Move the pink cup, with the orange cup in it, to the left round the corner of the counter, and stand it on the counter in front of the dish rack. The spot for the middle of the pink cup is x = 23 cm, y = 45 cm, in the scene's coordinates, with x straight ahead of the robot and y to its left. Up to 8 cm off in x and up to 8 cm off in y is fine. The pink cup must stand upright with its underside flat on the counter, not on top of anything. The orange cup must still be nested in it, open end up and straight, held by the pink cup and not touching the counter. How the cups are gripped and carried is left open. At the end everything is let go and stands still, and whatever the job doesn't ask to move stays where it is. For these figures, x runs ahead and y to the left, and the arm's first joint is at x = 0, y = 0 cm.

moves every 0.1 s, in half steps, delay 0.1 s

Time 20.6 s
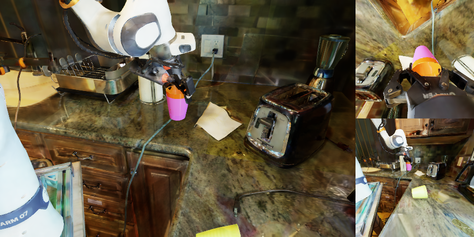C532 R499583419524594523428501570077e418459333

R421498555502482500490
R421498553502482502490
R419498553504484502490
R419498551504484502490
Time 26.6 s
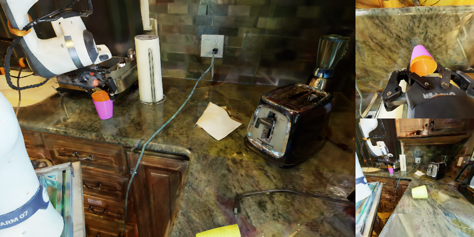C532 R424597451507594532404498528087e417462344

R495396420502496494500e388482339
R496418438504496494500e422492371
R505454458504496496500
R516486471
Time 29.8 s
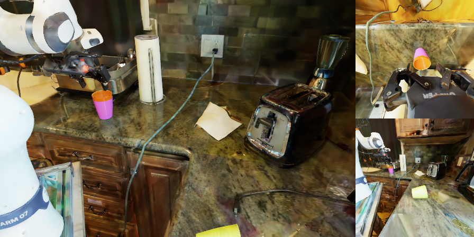C532 R423584441509594533404500526087e404459325

done
